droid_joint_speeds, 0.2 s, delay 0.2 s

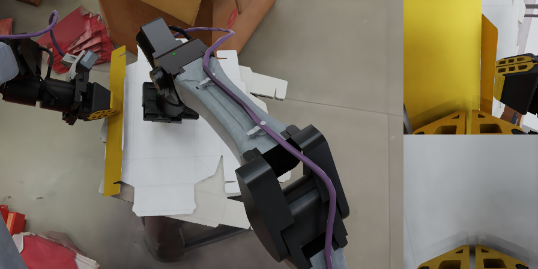R joints 37 143 119 -54 -12 30, 400 116 13, 4 28 -96, 14 -95 -28, 0. L joints 17 133 89 -61 57 17, 400 210 37, 11 -84 -53, 9 -52 85, 0. Camera 118 7 700, 34 4 -94, 10 -99 0

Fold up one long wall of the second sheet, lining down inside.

[0.00, 0.00, -0.01, 0.00, -0.01, -0.03, 1.00, 0.13, 0.22, 0.29, -0.29, -0.04, 0.28, 0.36]
